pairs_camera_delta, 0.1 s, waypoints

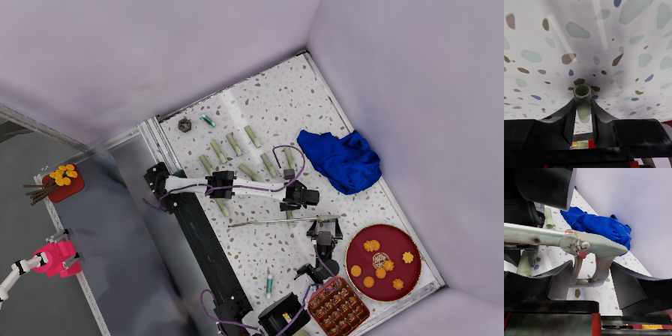R 282 193 1299, 9 -97 22, 95 1 -32, 69. L 148 160 1408, 1 15 99, 99 -13 1, 25. Camera 1434, 0 -16 -99

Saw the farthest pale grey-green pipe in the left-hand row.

R: position x=-8 y=-11 z=-36 rotation rx=+1.2 ry=+2.3 rz=-2.8 grip=-39 | L: position x=-1 y=-4 z=-18 rotation rx=+0.0 ry=+0.5 rz=-0.2 grip=-25
